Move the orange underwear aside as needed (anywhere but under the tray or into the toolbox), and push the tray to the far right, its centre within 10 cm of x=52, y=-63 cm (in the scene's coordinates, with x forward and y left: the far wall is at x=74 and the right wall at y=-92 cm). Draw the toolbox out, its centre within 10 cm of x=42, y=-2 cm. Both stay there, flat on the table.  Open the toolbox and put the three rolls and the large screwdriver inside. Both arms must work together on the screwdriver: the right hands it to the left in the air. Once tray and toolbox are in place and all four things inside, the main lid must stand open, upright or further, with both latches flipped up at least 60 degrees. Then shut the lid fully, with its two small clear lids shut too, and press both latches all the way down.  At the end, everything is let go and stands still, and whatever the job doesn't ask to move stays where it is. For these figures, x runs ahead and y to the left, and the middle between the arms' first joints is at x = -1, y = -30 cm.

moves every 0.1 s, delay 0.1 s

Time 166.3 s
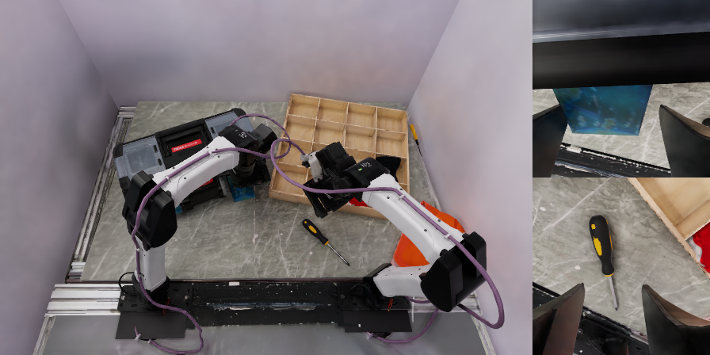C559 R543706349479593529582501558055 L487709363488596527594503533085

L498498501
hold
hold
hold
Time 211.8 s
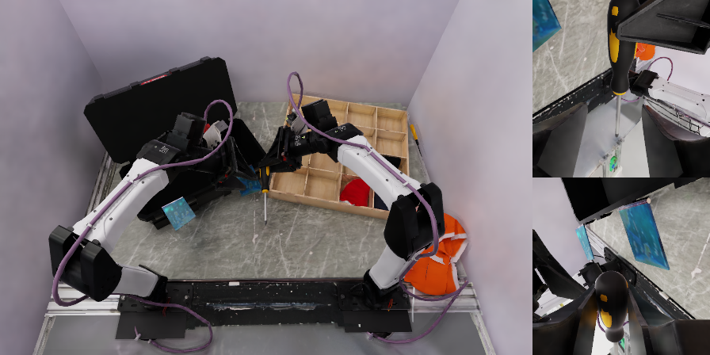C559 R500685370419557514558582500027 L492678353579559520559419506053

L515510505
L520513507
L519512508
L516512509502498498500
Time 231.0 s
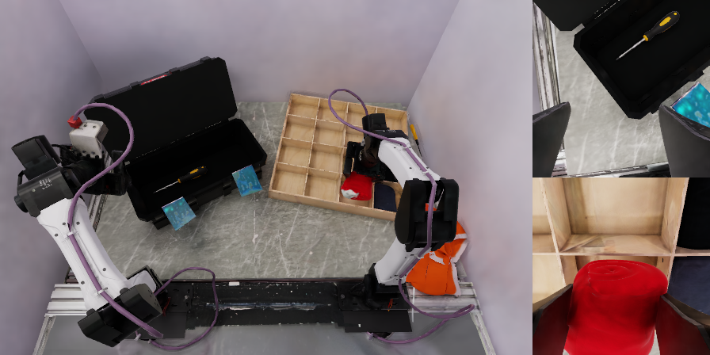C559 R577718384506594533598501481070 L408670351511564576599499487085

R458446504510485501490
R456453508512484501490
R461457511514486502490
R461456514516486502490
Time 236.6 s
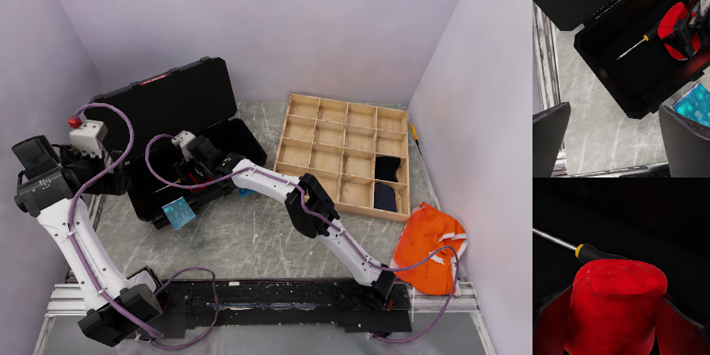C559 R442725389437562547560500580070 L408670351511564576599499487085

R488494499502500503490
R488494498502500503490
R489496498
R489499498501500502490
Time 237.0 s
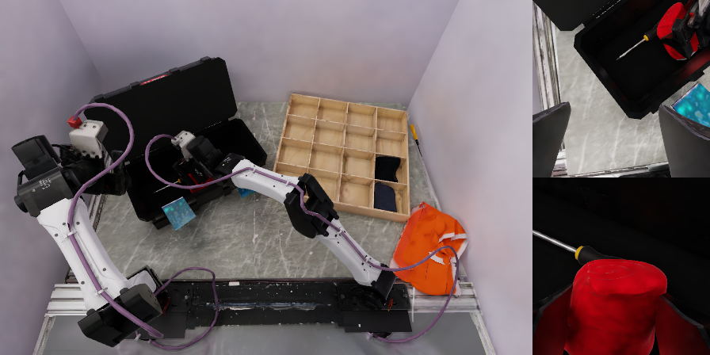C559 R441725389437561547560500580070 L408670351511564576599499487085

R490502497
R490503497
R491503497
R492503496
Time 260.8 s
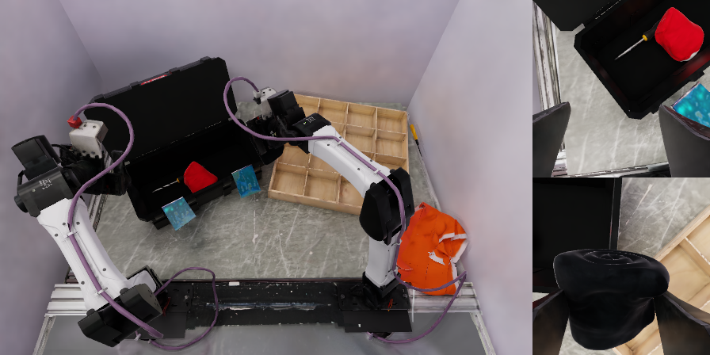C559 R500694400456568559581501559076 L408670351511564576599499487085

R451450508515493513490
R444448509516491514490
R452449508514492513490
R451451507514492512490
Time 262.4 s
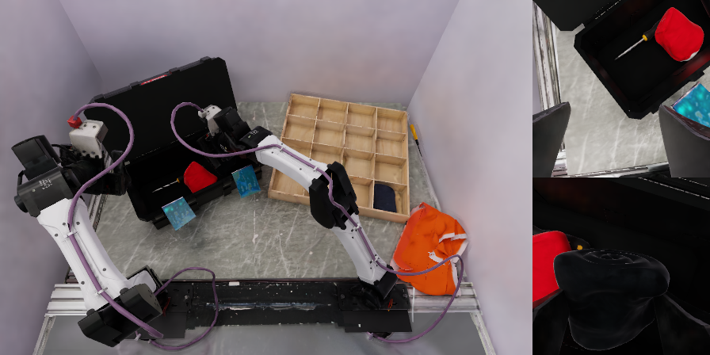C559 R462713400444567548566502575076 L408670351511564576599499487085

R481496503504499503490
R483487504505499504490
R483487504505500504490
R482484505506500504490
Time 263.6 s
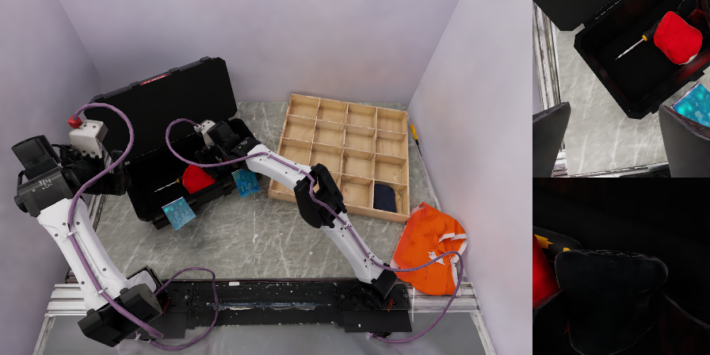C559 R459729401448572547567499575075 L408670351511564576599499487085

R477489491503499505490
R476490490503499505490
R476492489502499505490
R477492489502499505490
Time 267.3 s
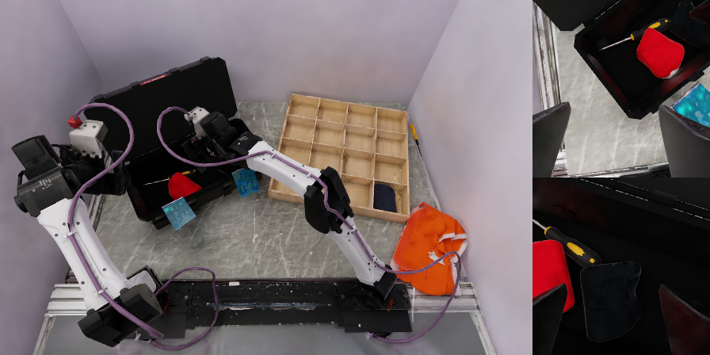C559 R453703396439559552565500576088 L408670351511564576599499487085

R539457497500503500500
R546472498498504498500
R551490498495506496500
R553500498494507496500
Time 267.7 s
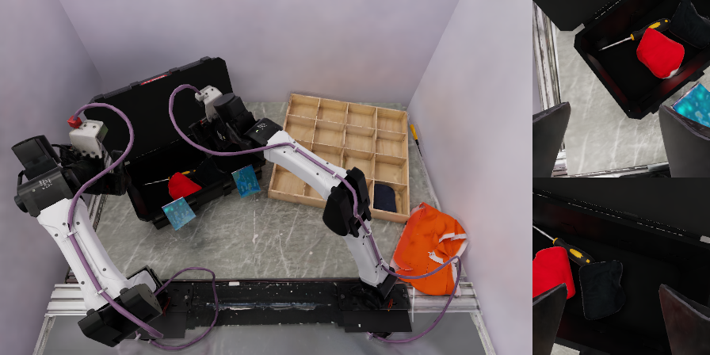C559 R463685396438553558568500573088 L408670351511564576599499487085

R549505498494507496500
R548510498494508496500
R547509500494508497500
R549509500494509497500
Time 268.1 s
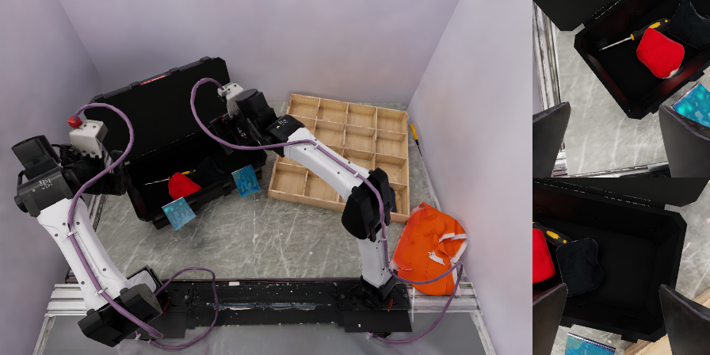C559 R478684397444557560573500568088 L408670351511564576599499487085

R550507501494510497500
R550507501494510497500
R550508499494511497500
R551511498493511497500
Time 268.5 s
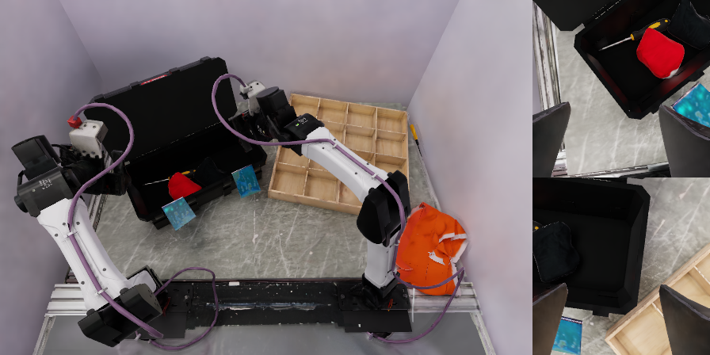C559 R493684399451559564579499561088 L408670351511564576599499487085

R552513498492511497500
R551513498492511497500
R551514496491511497500
R550516493491511497500
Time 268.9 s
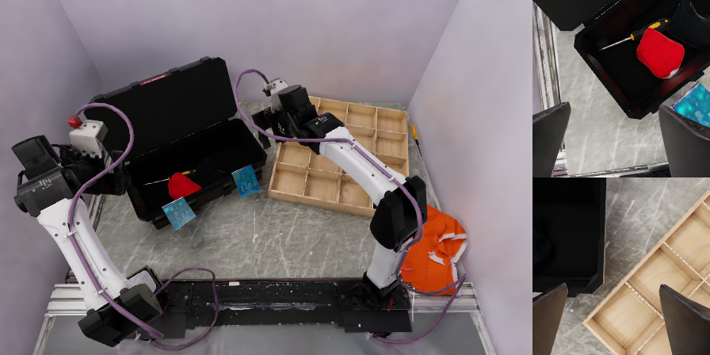C559 R508684401459562567585499553088 L408670351511564576599499487085

R549517491490510497500
R549518488490511498500
R549519487489511498500
R547520484488511498500
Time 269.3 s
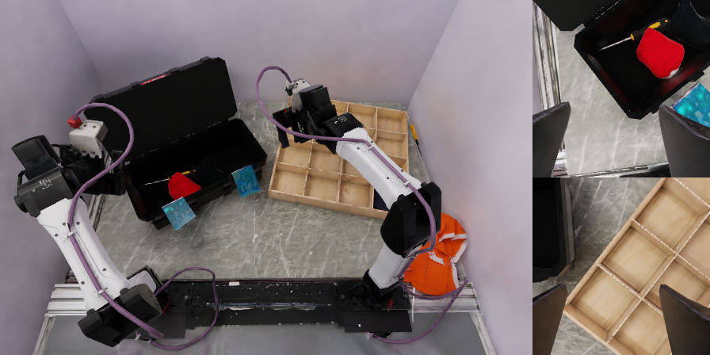C559 R523685401467565568590499544088 L408670351511564576599499487085

R545521481488510499500
R544523478487510499500
R543525475486510499500
R542525474485510500500
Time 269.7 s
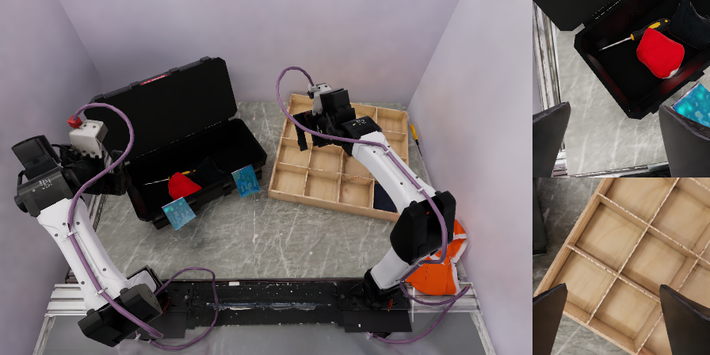C559 R540688397477570567595499532088 L408670351511564576599499487085

R542526473485511500500
R542527471484511500500
R541527470484510501500
R540526470484510501500
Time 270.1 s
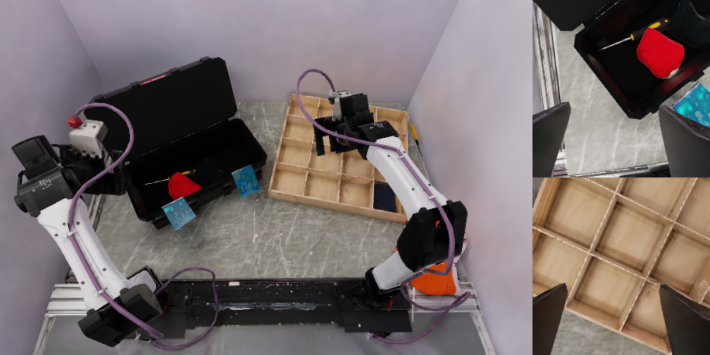C559 R552692393485575564597500523088 L408670351511564576599499487085

R539527469484510502500
R539527469484510501500
R538527468484509501500
R538527468485509501500
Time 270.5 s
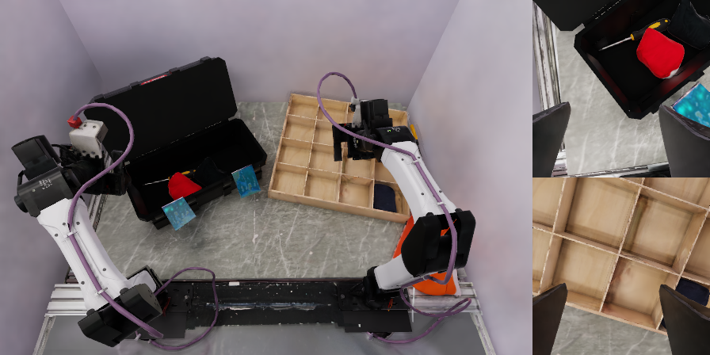C559 R566696388493581559599501511088 L408670351511564576599499487085

R538526468485508501500
R538526468485508501500
R537525469484508502500
R536526468484507502500
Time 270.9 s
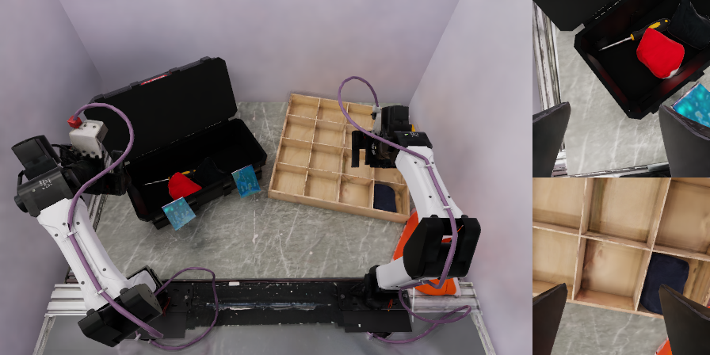C559 R580700382500585553600501498088 L408670351511564576599499487085

R535526467484507502500
R535527467484507502500
R531529468484506503500
R526530471485505503500
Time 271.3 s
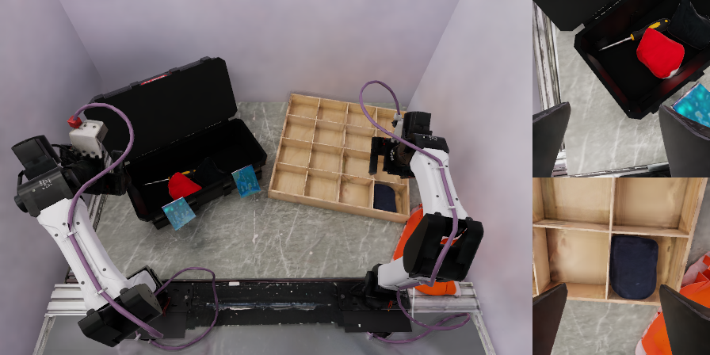C559 R594703377507589546599499487088 L408670351511564576599499487085

R520532474485504504500
R514532477486502504500
R506528481487501505500
R499528484489500505500
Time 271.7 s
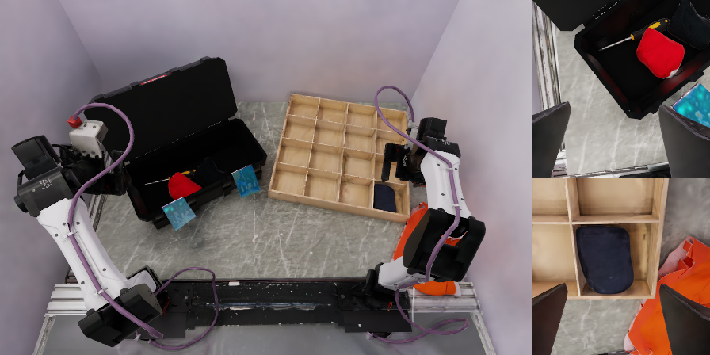C559 R603707372510591540598498480088 L408670351511564576599499487085

R494528487491499505500
R493529488491499505500
R494528490492499504500
R495525493494499504500
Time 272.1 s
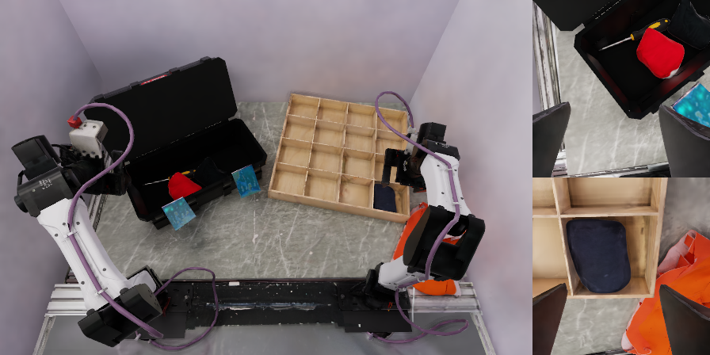C559 R604711370510592537598498480088 L408670351511564576599499487085

R495525493494499504500
R495525493494499504500
R495524493494500504500
R495521493494500504500
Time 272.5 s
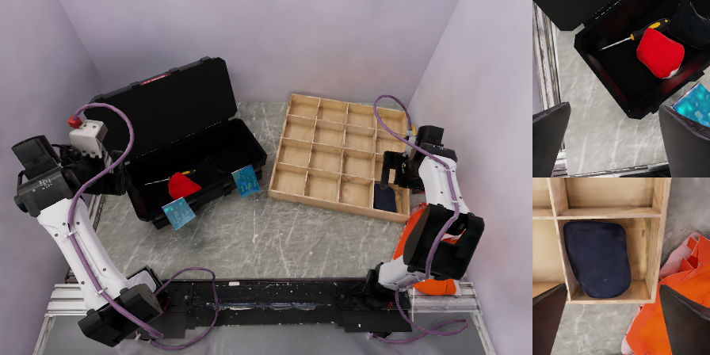C559 R604714370510592537598498481088 L408670351511564576599499487085

R495519492494500504500
R495517492494500504500
R495516491493500504500
R495516491493500504500
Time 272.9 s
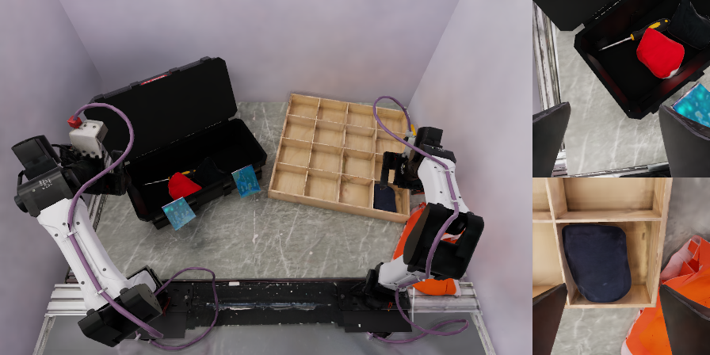C559 R604715371510592538598497481088 L408670351511564576599499487085

R495516491493500504500
R495514491493500504500
R495510492495500504500
R496504494497500503500
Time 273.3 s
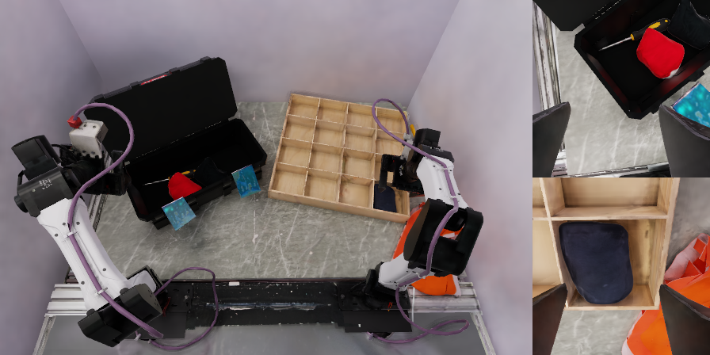C559 R603718370508594534598499481088 L408670351511564576599499487085

R498501495
R498500497
R499500498
hold
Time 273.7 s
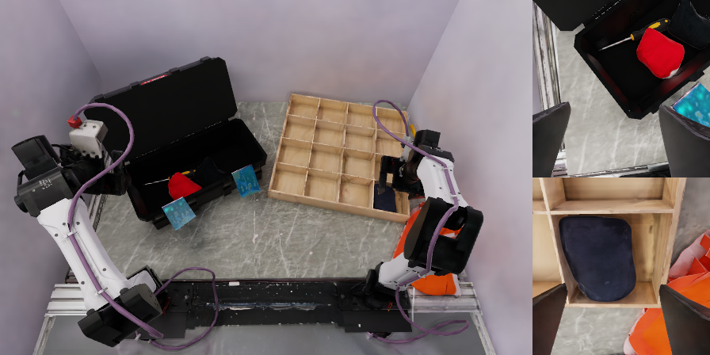C559 R602719369506595532598500481088 L408670351511564576599499487085

hold
hold
R499504499
R498509499
R498516498
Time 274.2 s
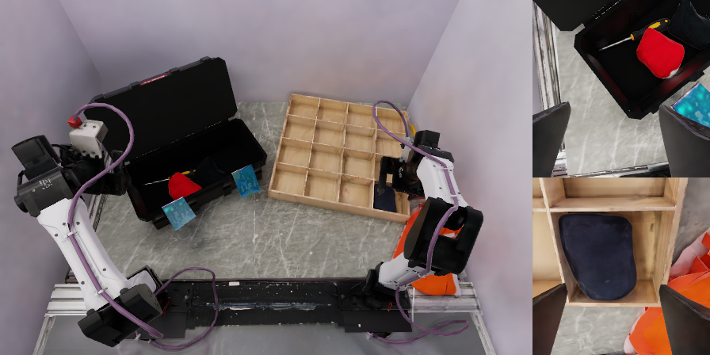C559 R602720368505595531598501481088 L408670351511564576599499487085

R498519502
R500518506504500498500
R501517509505500498500
R503514511505500498500
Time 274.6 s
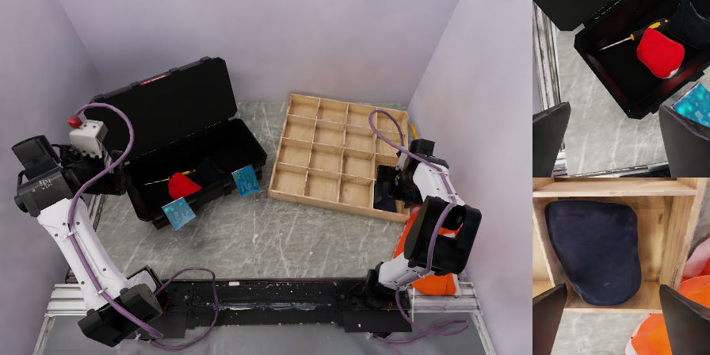C559 R601727364504596528598501481088 L408670351511564576599499487085

R503514512505500498500
R503510511504500498500
R503507510504500498500
R503505510503500499500
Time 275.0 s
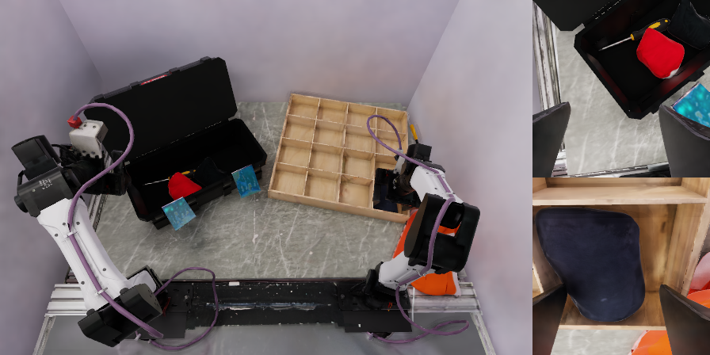C559 R601731365505595529598501481088 L408670351511564576599499487085

R503504509503500499500
R502503508
R501502507
R501501507
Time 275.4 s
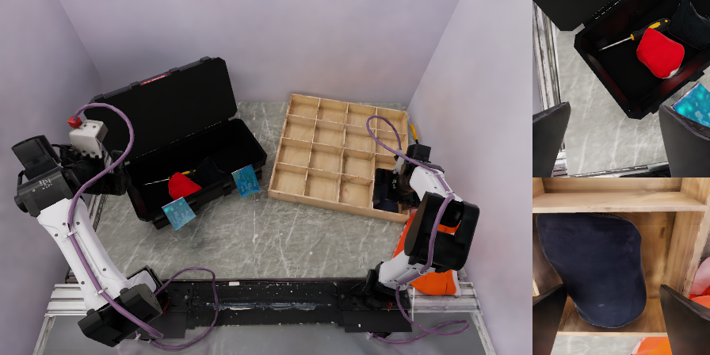C559 R602732365505595530598500481088 L408670351511564576599499487085

R501502506
R501503506
R502505506502500499494
R502507505502500499494
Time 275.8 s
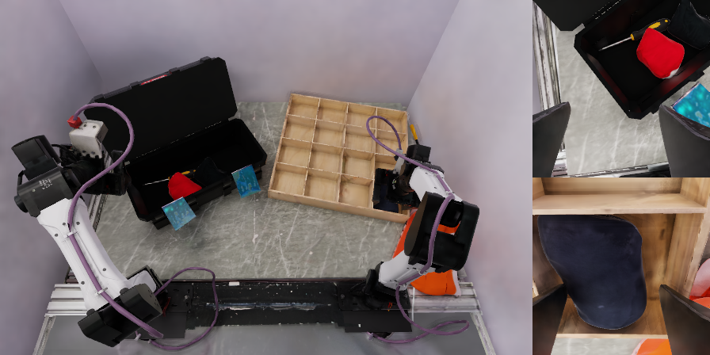C559 R602732366505595531598501481087 L408670351511564576599499487085

R502509504501500499491
R502509503501500499494
R502507503501500499495
R500500500500500500500
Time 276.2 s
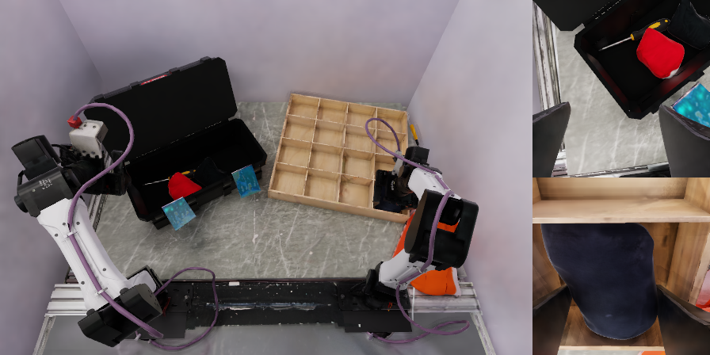C559 R602735366505595531598501481078 L408670351511564576599499487085

R500500500
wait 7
R501501501
R501502502501500499500
R501502502
R501501502
R502501502
R502501502
R502501502
R501501502
R502501502501500499460
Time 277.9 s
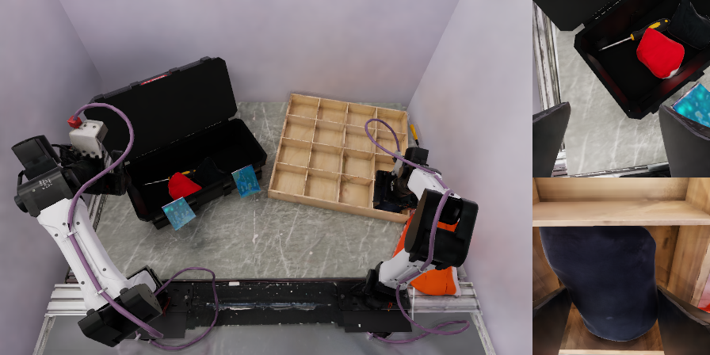C559 R602735366505595531598501481077 L408670351511564576599499487085

R501501501500500500460
R501501501500500500460
R500501500500500500461
R500500500500500500461
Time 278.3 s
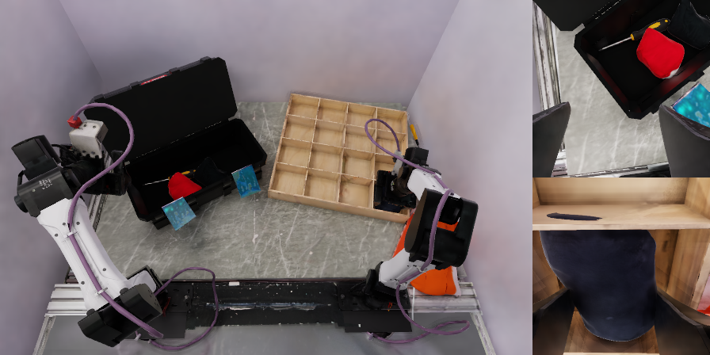C559 R602735367506594532598501481069 L408670351511564576599499487085

R500500500500500500461
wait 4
R500490500
R500481500
R500458500
R500436500
R495421505503499499490
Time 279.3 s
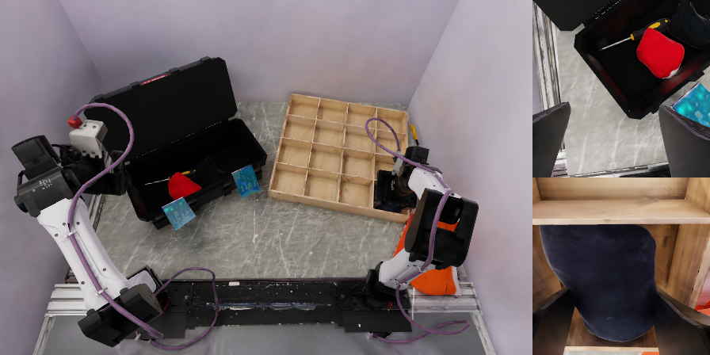C559 R602733367505595530598501481069 L408670351511564576599499487085

R488417506504497499490
R473429510507494500490
R458442509506492502490
R450459507505491503490
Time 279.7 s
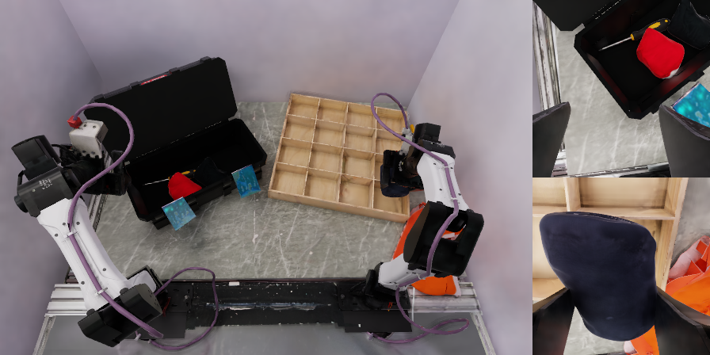C559 R599712372505593537599500485069 L408670351511564576599499487085

R451466509507491502490
R454468513509492502490
R468472511509495502490
R469469515511496502490
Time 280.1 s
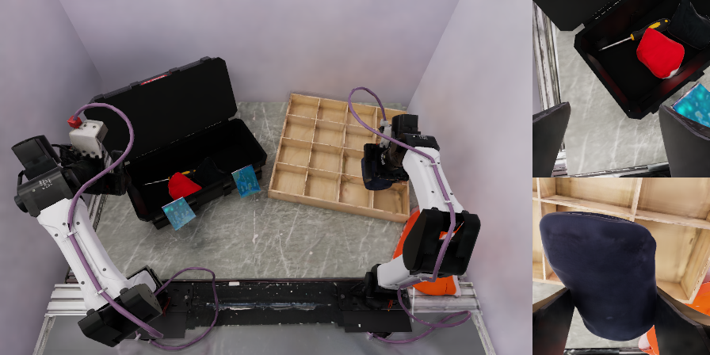C559 R584707374499592539600502498069 L408670351511564576599499487085

R467468518512495502490
R459465522514493502490
R466467521513494502490
R467467522514495502490
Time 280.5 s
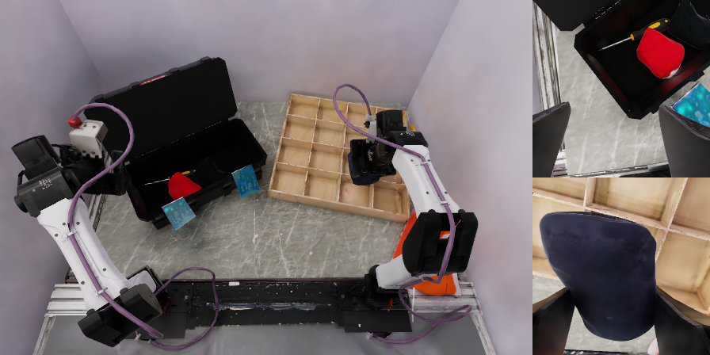C559 R574704378494590543600504506069 L408670351511564576599499487085

R467469523513495502490
R459468525514493502490
R466471523512495502490
R467472523512495502490
